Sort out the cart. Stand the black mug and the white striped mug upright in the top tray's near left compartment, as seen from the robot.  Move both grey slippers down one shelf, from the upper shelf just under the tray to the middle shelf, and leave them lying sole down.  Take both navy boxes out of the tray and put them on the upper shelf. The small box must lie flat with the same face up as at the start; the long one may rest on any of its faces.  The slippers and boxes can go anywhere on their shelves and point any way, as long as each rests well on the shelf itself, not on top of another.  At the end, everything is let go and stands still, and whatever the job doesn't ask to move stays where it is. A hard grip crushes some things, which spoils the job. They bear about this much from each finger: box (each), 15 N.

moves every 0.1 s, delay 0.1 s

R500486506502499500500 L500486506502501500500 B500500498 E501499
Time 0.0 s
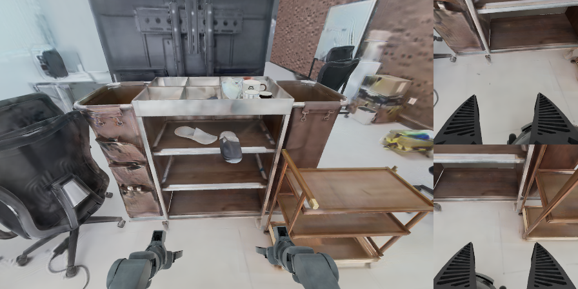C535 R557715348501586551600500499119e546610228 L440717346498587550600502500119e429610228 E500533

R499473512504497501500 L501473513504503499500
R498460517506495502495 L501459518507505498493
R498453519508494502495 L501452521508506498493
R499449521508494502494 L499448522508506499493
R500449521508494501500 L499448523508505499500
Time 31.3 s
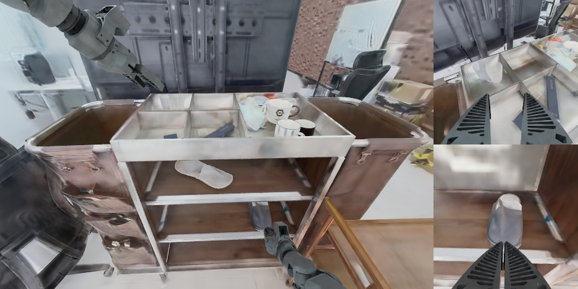C535 R564713370495563578600500507003e588608237 L447546398529570565591500459070e389506278 E500533

hold
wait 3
R495488501504499499500e502499494
R480457501514494497500e509496480
R455415495525489497500e518490465
R434384478531487502500e524484455
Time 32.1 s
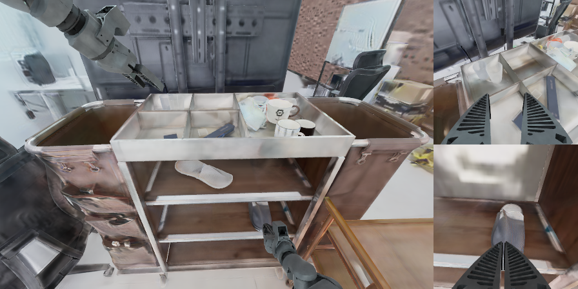C535 R558700371492552585599496512003e590607233 L447546398529570565591500459070e389506278 E500533

R425369459532486507500e525479454
R433379449527488510500e522479460
R457419459516492509500e514484475
R482465480506497505500e507493489
R495492494
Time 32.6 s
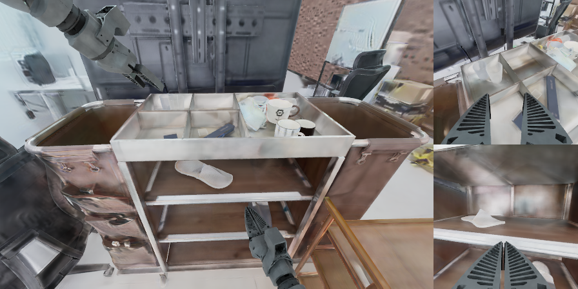C535 R530648354473510596596500528003e600599216 L447546398529570565591500459070e389506278 E500533

R498498499
R498497500
R498498500
R498498499
R498498499
hold
R500493523501499499500e501504514
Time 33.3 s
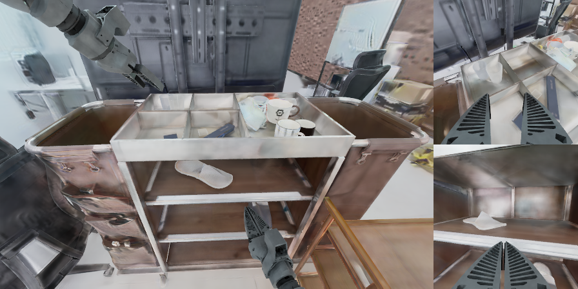C535 R530648353472510596596500528003e600599219 L447546398529570565591500459070e389506278 E500533

R502475572500497499500e503510543
R500454606500495500500e505511566
R496447589501495501500e504506560
R496467544502497500500e502502531
R498489512
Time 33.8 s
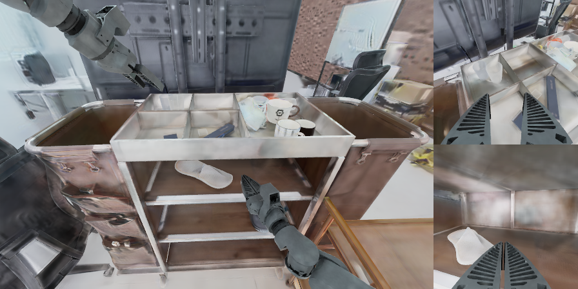C535 R529632386467510594594500533003e601602235 L447546398529570565591500459070e389506278 E500533

hold
hold
hold
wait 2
R498502506499500500500
R497505511498500499500
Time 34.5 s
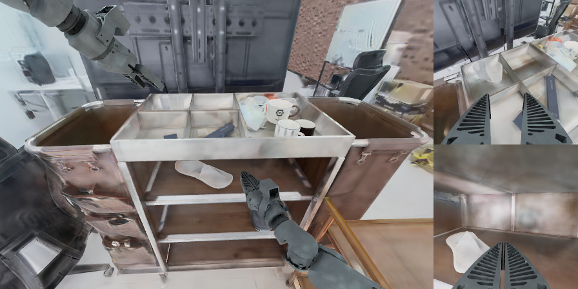C535 R528633387467510594594500534003e601602237 L447546398529570565591500459070e389506278 E500533

R496505510
R496505511497500500500
R495505512497500500500
R495504513498500500500
R496504509498500500500
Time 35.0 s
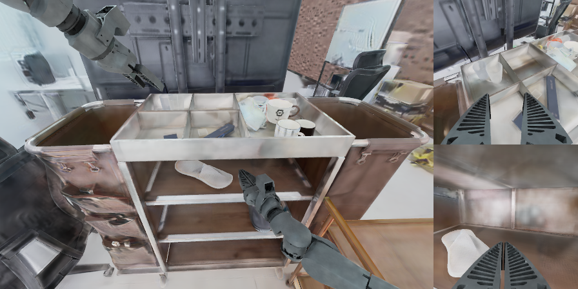C535 R526635393467514593594500534003e599603242 L447546398529570565591500459070e389506278 E500533

R496504510498500500500
R495506511497500499500
R495506513497500499500
R496504510
R496504510498500500500
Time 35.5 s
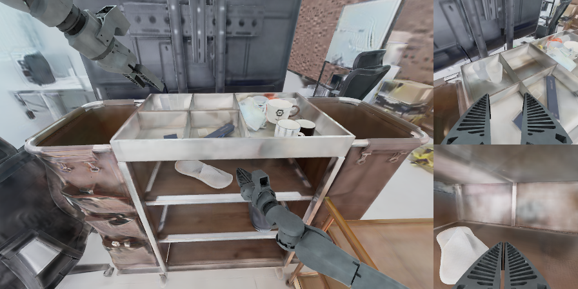C535 R525638398467518593594499534003e596604247 L447546398529570565591500459070e389506278 E500533

R495506511
R495505513497500500500
R496504509
R496503510498500500500
R495506511498500500500
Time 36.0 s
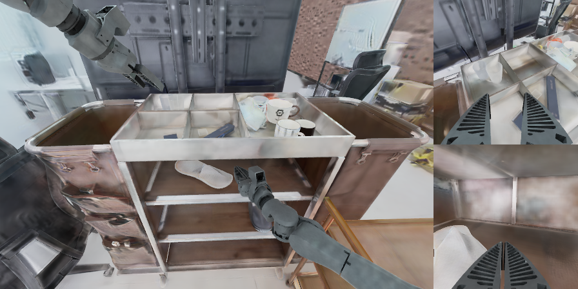C535 R523641404467522592594500534003e593605252 L447546398529570565591500459070e389506278 E500533

R494505513498500499500
R496504509
R496503509498500500500
R495505510497500500500
R495505512
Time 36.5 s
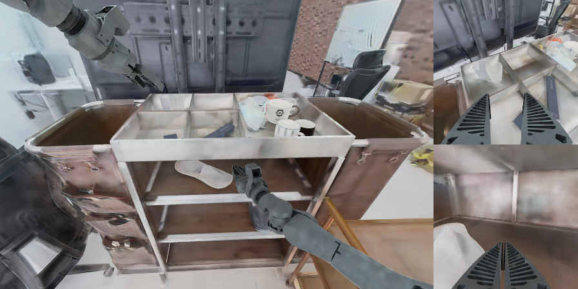C535 R522643408468525591594499533003e590605256 L447546398529570565591500459070e389506278 E500533

R495504510498500500500
R495503509
R496503508498500500500
R496504507
R496503507498500500500
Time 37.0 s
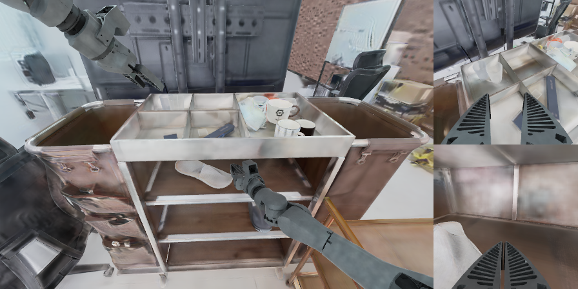C535 R520645413468529590594500533003e586605261 L447546398529570565591500459070e389506278 E500533

R496503506
R497502505
R497502502
R497501503499500500500
R497501504
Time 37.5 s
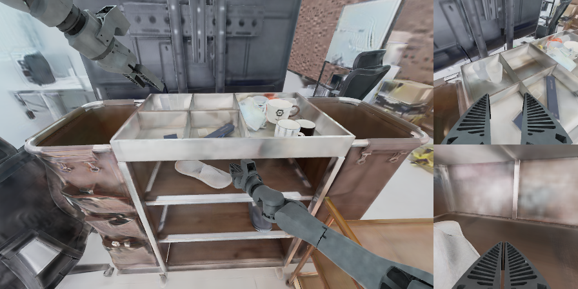C535 R519646416468530590594500533003e584605263 L447546398529570565591500459070e389506278 E500533

R498502504
R498502503499500500500
R497501503
R497501502
R498502502499500500500
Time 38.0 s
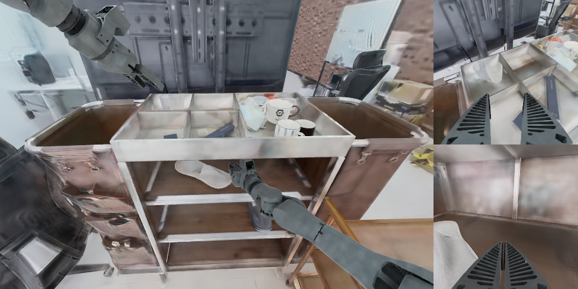C535 R518647418469531590594500533003e583605265 L447546398529570565591500459070e389506278 E500533

R498502502
R498502502
R498501501
R498500501
R497501501499500500500
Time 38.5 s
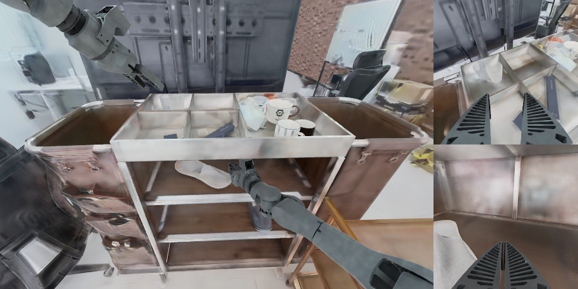C535 R518648419469532590594499533003e582605266 L447546398529570565591500459070e389506278 E500533

R497502501
R498501502
R499502502
R498502502499500500500
R498501502
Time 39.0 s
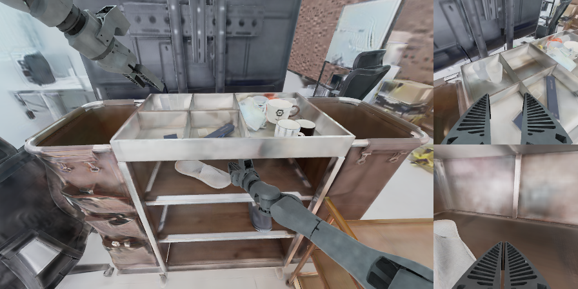C535 R518648420469533589594499533003e582605267 L447546398529570565591500459070e389506278 E500533

R498500501
R498501500
R498501499
R498501499
R498501499
hold
R491501488e502502493
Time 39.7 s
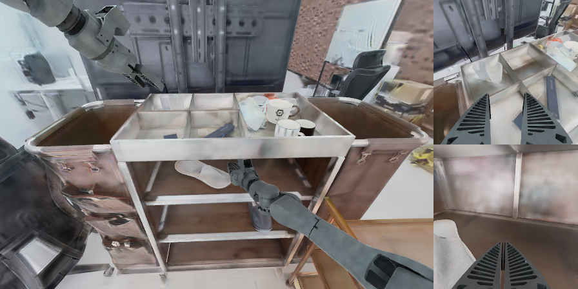C535 R517648420469533589594499533003e581605267 L447546398529570565591500459070e389506278 E500533

R473502463499498500500e505506478
R462503442499497500500e507509465
R469503447e506507468
R487504472e504504482
R500502492
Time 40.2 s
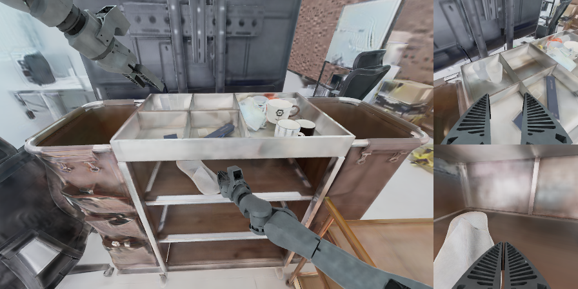C535 R504648401466534588593501536003e583607258 L447546398529570565591500459070e389506278 E500533

R503502499
R503501500
R503501500
R503501500
R502501500
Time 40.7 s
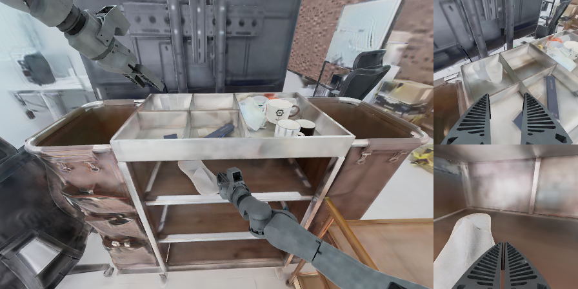C535 R504648401466534588593500536003e584607257 L447546398529570565591500459070e389506278 E500533

hold
R502489497504499501500
R503478494508499503500
R503468491510499505500
R503463489511500505500
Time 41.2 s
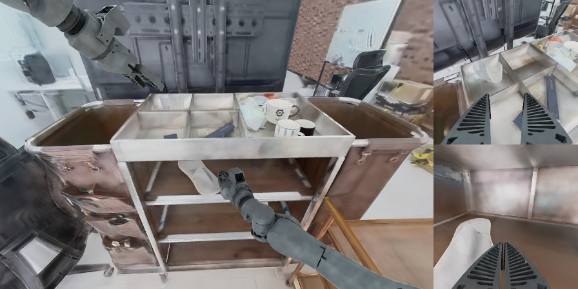C535 R505641399465525590593500536003e586607254 L447546398529570565591500459070e389506278 E500533

R503476489507500503540
R504491490502500501540
R505495492501500500540
R504496492501500500540
R504496493500500501540
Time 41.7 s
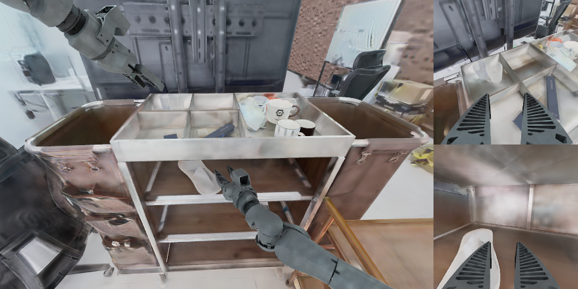C535 R507635394464519591593499537068e590607249 L447546398529570565591500459070e389506278 E500533

R504496494500500501540
R503497495500501501537
R502498496500501500522
R502497496500500500508
R502498496
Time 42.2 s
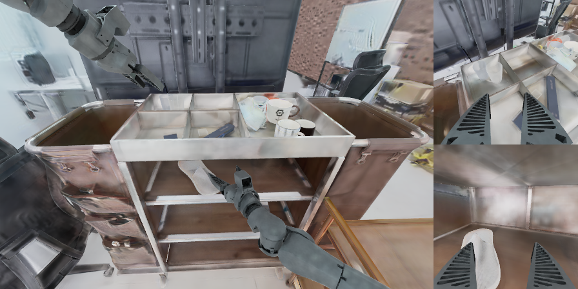C535 R508633391464518592593500537118e592606246 L447546398529570565591500459070e389506278 E500533

R503498497
R502498497
R502498497
R502499498
R502499498
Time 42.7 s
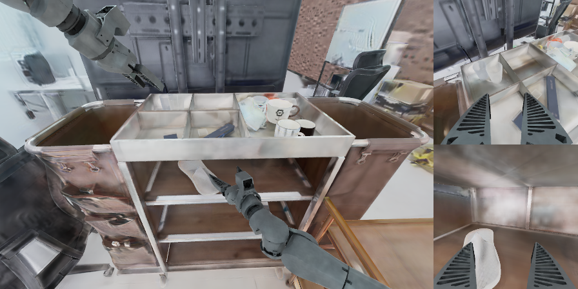C535 R509633389464518591593499537118e594606245 L447546398529570565591500459070e389506278 E500533

R502498498
R502498498
R502499499
R502499499
R502498498
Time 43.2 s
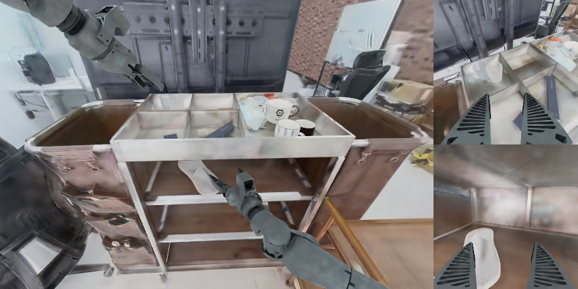C535 R509633388464518591593499537118e594605244 L447546398529570565591500459070e389506278 E500533

R501498498
R501498498
R502498499
R502499499
R501499499
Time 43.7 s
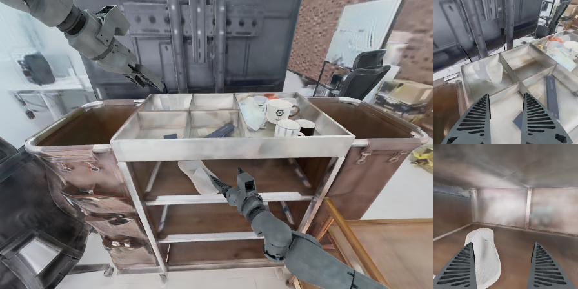C535 R510632387464518591593499537118e595605243 L447546398529570565591500459070e389506278 E500533

hold
hold
hold
hold
R498502498498498500500e505497503
R491509492493492497500e518490512
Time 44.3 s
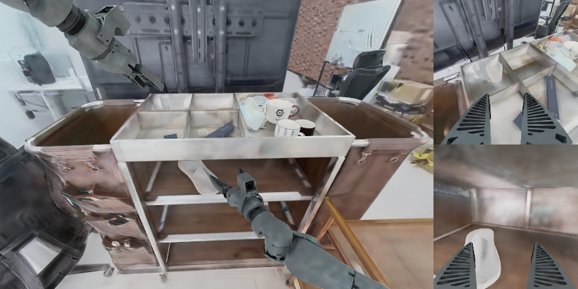C535 R510633386464520591593500537118e598603245 L447546398529570565591500459070e389506278 E500533

R483516480488485493500e532480521
R483520468485481490500e539472525
R490519463485482490500e536470523
R497512472490488492500e524478515
R500504488497495496500e511489507
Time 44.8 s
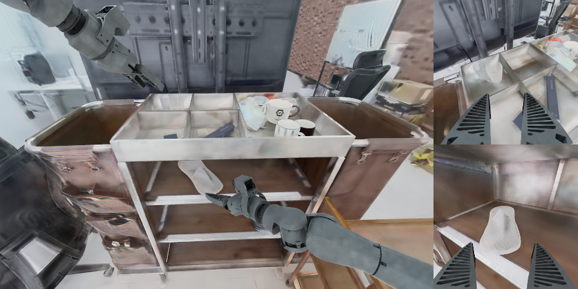C535 R504643372447545572580500559118e610595252 L447546398529570565591500459070e389506278 E500533

R499500497
R498498500
R498498500
R498498500
R498498500
R498499500
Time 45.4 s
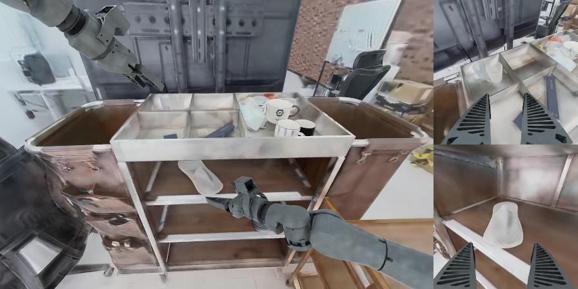C535 R504643371447546571580500560118e610593254 L447546398529570565591500459070e389506278 E500533

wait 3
R496505508e493505505
R486515524500501500500e477515515
R476521536e463521524
R475515530e467517522
R485504516e483508512
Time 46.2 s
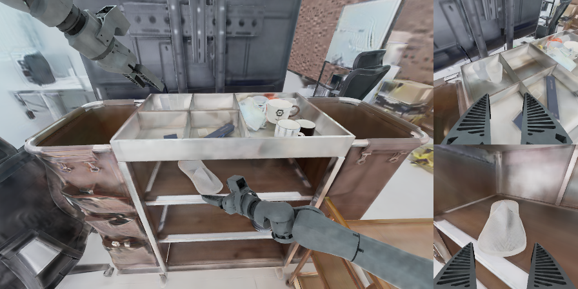C535 R496650381447546571580500560118e603598259 L447546398529570565591500459070e389506278 E500533

R495500505
hold
R501502500
hold
hold
hold
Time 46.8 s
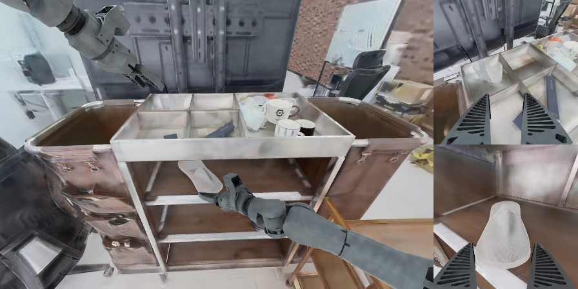C535 R495650382447546571580500560118e600599261 L447546398529570565591500459070e389506278 E500533

hold
R500500500500500500460
R500500500500500500460
R500500500500500500460
R500500500500500500460
R500500500500500500460
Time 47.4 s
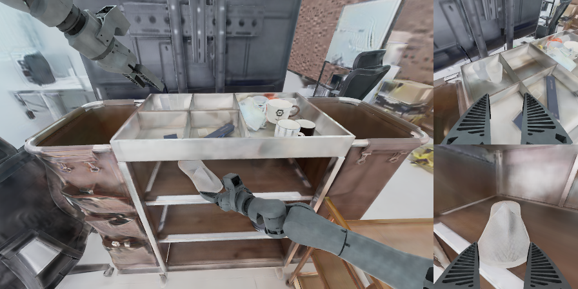C535 R495650382447546571580500560101e600599261 L447546398529570565591500459070e389506278 E500533

R500500500500500500460
R500495500
R500489500
R503483497500499501490
R505480493501498501490
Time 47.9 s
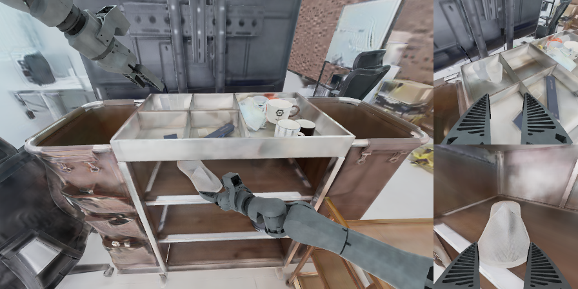C535 R495646381446546571580500561101e602598260 L447546398529570565591500459070e389506278 E500533

R508481483502495501490
R510483475502493502490
R511486477501494502490
R509489480501495501490
R505493489501497501490
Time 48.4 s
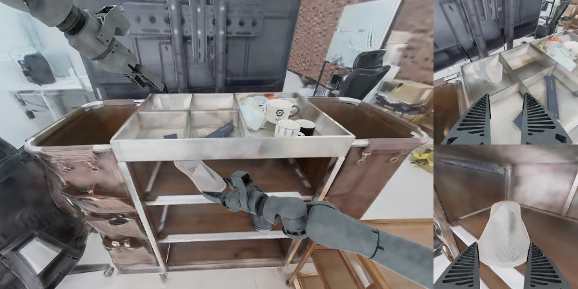C535 R499638372438542566573499568101e611592257 L447546398529570565591500459070e389506278 E500533

R503497496
R501498500
hold
R500498500
hold
hold
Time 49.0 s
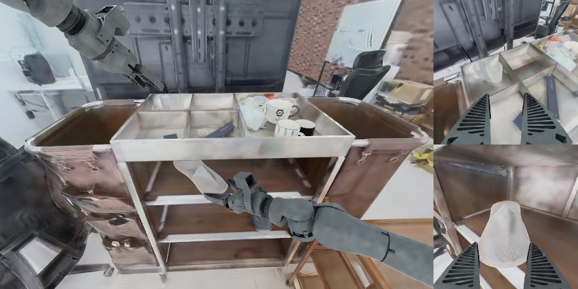C535 R499638371438542566572499569101e614590255 L447546398529570565591500459070e389506278 E500533

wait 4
R502498492499499500490e504497495
R506494471497497500490e515488483
R506492440495493500490e528474470
R499491413493488499490e534461465
R489491398492485498490e533454469
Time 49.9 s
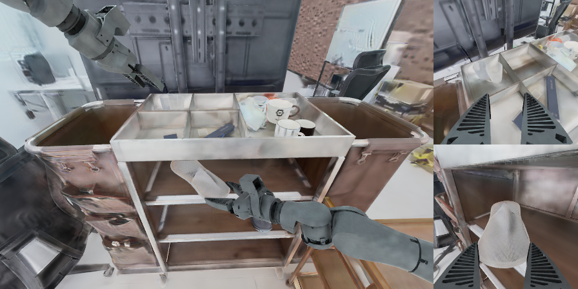C535 R501630352431543558566503575101e622582248 L447546398529570565591500459070e389506278 E500533

R482495399492484497490e526457478
R484500426494488498490e515470488
R493504465496494499490e506486496
R500502491
hold
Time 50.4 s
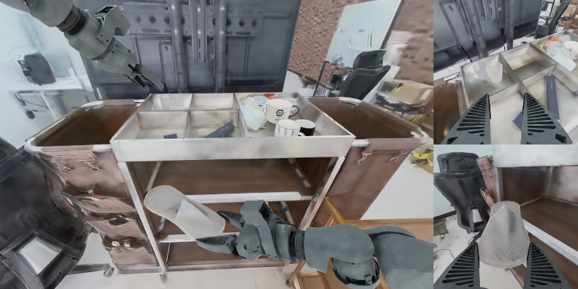C535 R495628323424549543553509585101e630569241 L447546398529570565591500459070e389506278 E500533

hold
hold
R501507497500498498490e499503498
R505523489499494496490e496508493
R514544479497490492490e494512486
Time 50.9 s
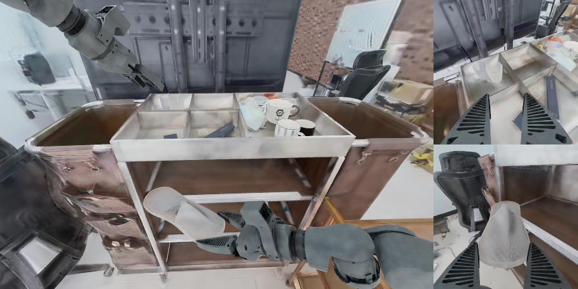C535 R496631322423550539549507587101e630570239 L447546398529570565591500459070e389506278 E500533

R525563468493488489490e492514481
R535570463490490488490e492514478
R538563465490493488490e493511479
R529544473492496492490e495507485
R514520487496499497490e498503493
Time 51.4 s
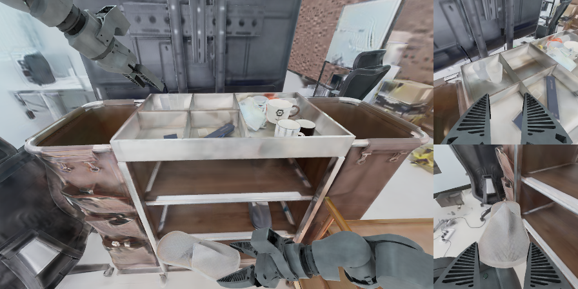C535 R510658307429567520536510593100e627575232 L447546398529570565591500459070e389506278 E500533

R505507496
R501502500
R501501501
R502501501
R502502502
R501501501
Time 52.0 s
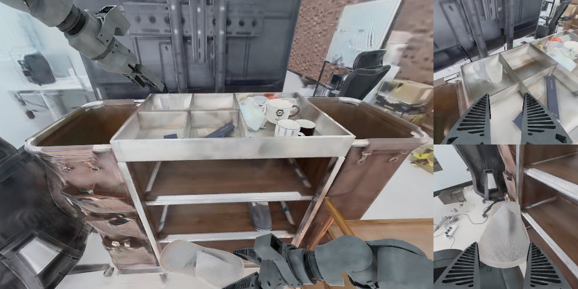C535 R511660306429568519536511593100e627575231 L447546398529570565591500459070e389506278 E500533

hold
R502503505500501500490e499503502
R504508520500506501490e495508502
R507514540501512502490e491516502
R509519558502518504490e486523504
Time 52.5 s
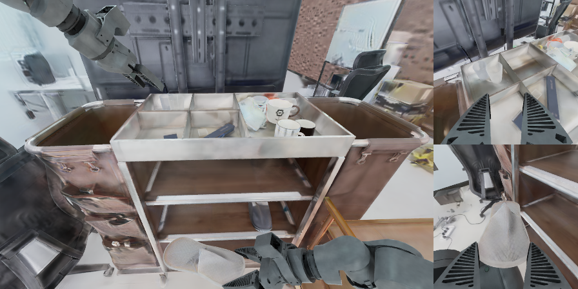C535 R513663310430568523541512591100e625578231 L447546398529570565591500459070e389506278 E500533

R512526569503522505490e481528507
R514532574503524505490e477531511
R513537575503525504490e473533517
R512540573503524503490e469533523
R509539568503522501490e467530527
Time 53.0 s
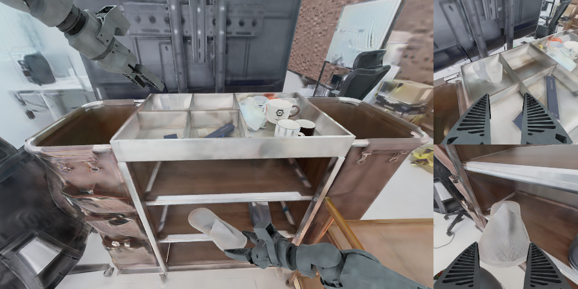C535 R520685344443564552574513566100e613592237 L447546398529570565591500459070e389506278 E500533

R506538562503520499490e466527531
R503533556504518498490e466522533
R502525550504515496490e469516533
R502518545504512495490e472512532
R502510539505509496490e476508528
